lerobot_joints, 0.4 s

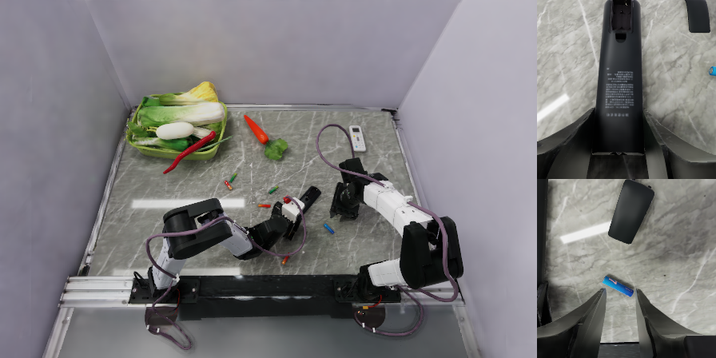R joints 12 80 47 -44 1 31, 233 -236 54, 25 4 -97, -30 -95 -12, 32. L joints -67 116 42 50 -26 -10, 240 -88 18, 73 -59 -34, -63 -78 0, 47. Camera -181 20 953, 52 -3 -85, -1 -100 2
{"right_j1.pos": 12.1, "right_j2.pos": 79.7, "right_j3.pos": 46.9, "right_j4.pos": -43.7, "right_j5.pos": 0.8, "right_j6.pos": 31.1, "right_grip.pos": 36, "left_j1.pos": -67.3, "left_j2.pos": 115.5, "left_j3.pos": 42.2, "left_j4.pos": 50.4, "left_j5.pos": -26.2, "left_j6.pos": -10.0, "left_grip.pos": 53}

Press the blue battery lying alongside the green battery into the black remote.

{"right_j1.pos": 12.3, "right_j2.pos": 68.5, "right_j3.pos": 39.0, "right_j4.pos": -37.0, "right_j5.pos": -6.1, "right_j6.pos": 11.9, "right_grip.pos": 41, "left_j1.pos": -67.3, "left_j2.pos": 115.5, "left_j3.pos": 42.2, "left_j4.pos": 50.4, "left_j5.pos": -26.2, "left_j6.pos": -10.0, "left_grip.pos": 2}
